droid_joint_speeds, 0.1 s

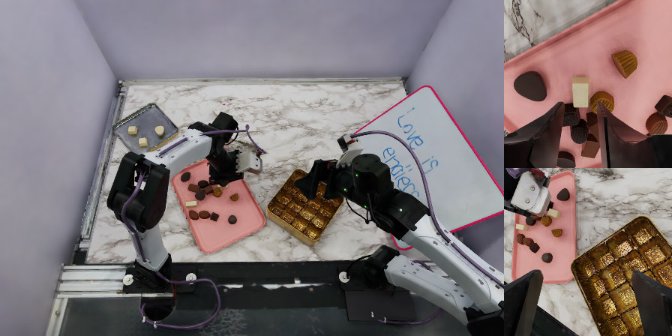R joints 38 44 40 -23 0 28, 212 -119 209, 71 55 -45, 37 -83 -43, 88. L joints -29 103 73 -50 18 61, 296 125 59, -1 -34 -94, -100 1 0, 32. Camera -176 45 953, 50 0 -87, -1 -100 0

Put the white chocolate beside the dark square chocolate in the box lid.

[0.00, 0.00, 0.00, 0.00, 0.00, 0.00, 0.00, 0.00, 0.09, -0.14, 0.21, 0.01, 0.00, 0.64]
